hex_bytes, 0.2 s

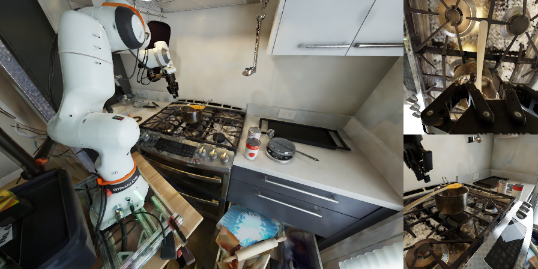R -208 344 978, 16 98 -6, 29 1 96, 41. Camera 570, -1 59 81, 100 2 0

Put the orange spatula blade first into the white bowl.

80780381D8008008008B2
